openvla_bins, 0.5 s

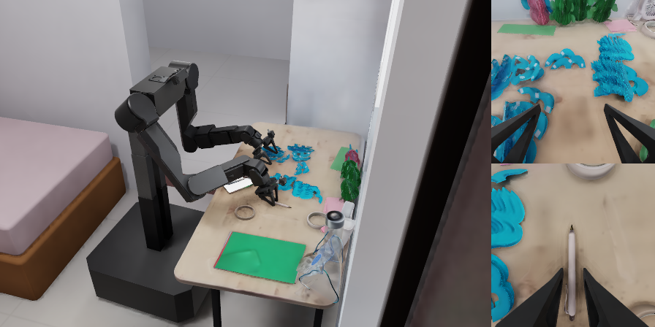R 123 164 1890, 45 83 32, -43 52 -74, 31. L 130 -30 2104, 73 67 13, -34 52 -78, 99. Camera 1216, 0 -83 -56

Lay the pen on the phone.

129 129 127 128 129 128 48 128 128 128 128 128 128 252
